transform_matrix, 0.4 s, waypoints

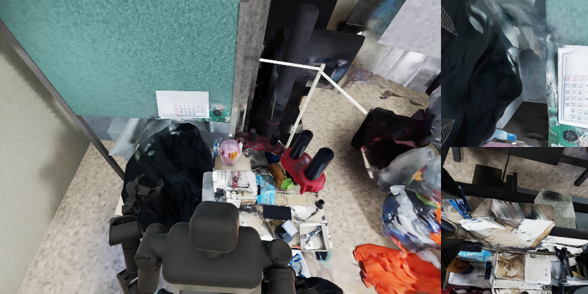R 61 -296 33, 82 32 -47, 45 13 88, 50. L 373 343 188, 94 -24 -26, -25 -97 0, 94. Camera -129 -23 1232, 56 2 -83, 6 -100 1
right matrix: -0.345 0.453 0.822 0.061 0.938 0.132 0.321 -0.296 0.037 0.882 -0.470 0.033; gripper: 0.050
left matrix: 0.249 -0.249 0.936 0.373 -0.066 -0.969 -0.240 0.343 0.966 -0.002 -0.257 0.188; gripper: 0.094

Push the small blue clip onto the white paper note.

right matrix: -0.286 0.222 0.932 0.048 0.958 0.054 0.282 -0.304 0.012 0.974 -0.228 0.017; gripper: 0.049
